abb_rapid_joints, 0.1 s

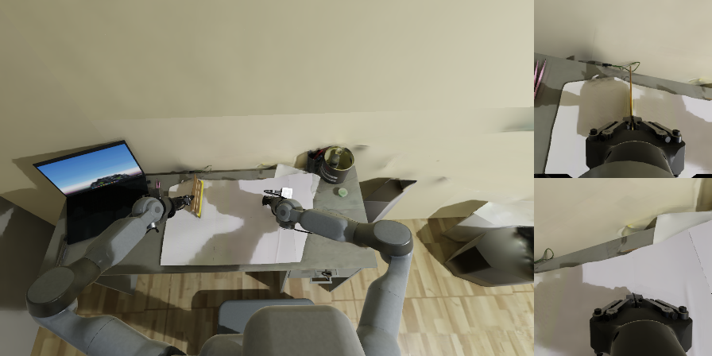R joints 19 61 -78 83 136 -1 36, 649 2 10, 57 30 -77, 2 -94 -34, 0. L joints 146 28 -90 -83 -124 24 -9, 627 320 69, 59 -29 -76, 1 -93 36, 5. Camera 77 9 1194, 49 -1 -87, -1 -100 0
T_ROB_R: MoveAbsJ [19.2,61.2,-78.4,83.4,136.2,-1.0,36.3], vmax, fine, tool0;
T_ROB_R: g_MoveTo 0.0;
T_ROB_L: MoveAbsJ [146.2,28.0,-90.4,-83.4,-123.6,24.0,-9.1], vmax, fine, tool0;
T_ROB_L: g_MoveTo 4.6;

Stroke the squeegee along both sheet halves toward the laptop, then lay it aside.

T_ROB_R: MoveAbsJ [19.2,61.2,-78.5,83.4,136.4,-1.2,36.5], vmax, fine, tool0;
T_ROB_L: MoveAbsJ [145.9,26.0,-89.5,-80.8,-121.2,26.2,-5.9], vmax, fine, tool0;
T_ROB_L: g_MoveTo 0.0;
